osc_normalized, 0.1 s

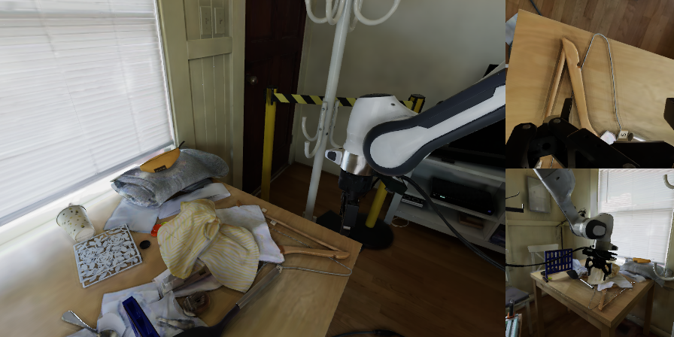R 481 190 165, -9 9 -99, -65 75 12, 88. Camera 189 689 660, 70 -47 -53, -54 -84 3

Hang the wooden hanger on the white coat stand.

[0.035, -0.004, -0.025, -0.015, -0.018, 0.033, -1.00]
